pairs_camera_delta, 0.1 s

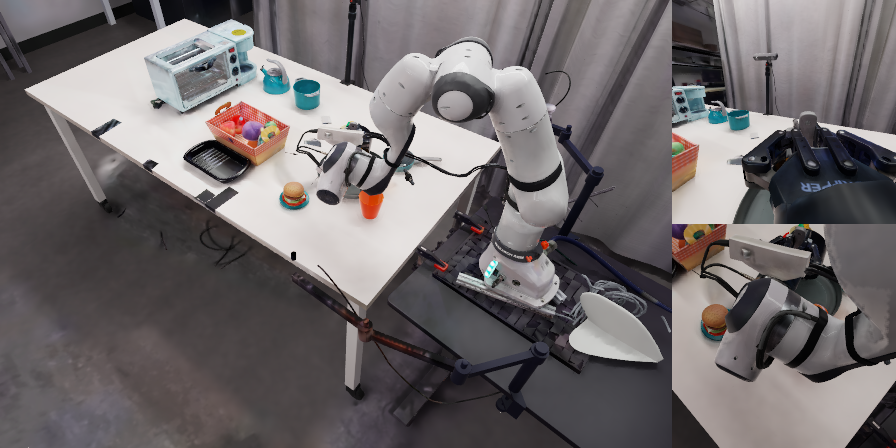R 60 -317 1472, 24 -72 65, 97 18 -16, 24. Camera 1056, 0 -68 -73

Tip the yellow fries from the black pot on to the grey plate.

position x=-6 y=+12 z=-16 rotation rx=+9.0 ry=+1.9 rz=-1.7 grip=-24
